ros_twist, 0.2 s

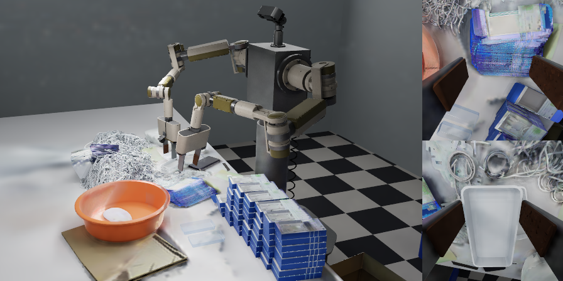R 464 -158 105, 0 0 -100, 29 -96 0, 63. L 464 136 166, 11 -23 -97, -91 -42 0, 74. Camera 948 1738 883, -32 -88 -34, -94 34 0

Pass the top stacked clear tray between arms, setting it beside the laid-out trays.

right_twist: {linear: {x: 0.031, y: 0.139, z: 0.046}, angular: {x: 0.00, y: 0.02, z: -1.36}}
right_gripper: {position: 0.062}
left_twist: {linear: {x: 0.002, y: -0.066, z: -0.001}, angular: {x: 0.00, y: 0.00, z: 0.00}}
left_gripper: {position: 0.074}
